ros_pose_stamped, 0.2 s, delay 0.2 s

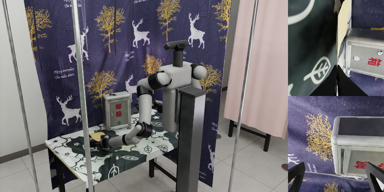R 424 -19 268, 98 17 11, 11 2 -99, 89. L 365 300 48, 83 -43 -35, 31 -15 94, 0. Camera -1025 1100 959, 72 -60 -34, -64 -77 0
right_pose: {position: {x: 0.4243, y: -0.0191, z: 0.2675}, orientation: {x: -0.510, y: 0.429, z: -0.479, w: 0.570}}
right_gripper: {position: 0.0893}
left_pose: {position: {x: 0.3649, y: 0.3000, z: 0.0477}, orientation: {x: 0.699, y: 0.431, z: 0.295, w: 0.488}}
left_gripper: {position: 0.0001}

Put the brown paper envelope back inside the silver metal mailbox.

right_pose: {position: {x: 0.4243, y: -0.0192, z: 0.2674}, orientation: {x: -0.510, y: 0.429, z: -0.479, w: 0.570}}
right_gripper: {position: 0.0895}
left_pose: {position: {x: 0.3569, y: 0.3020, z: 0.0570}, orientation: {x: 0.700, y: 0.431, z: 0.294, w: 0.487}}
left_gripper: {position: 0.0000}
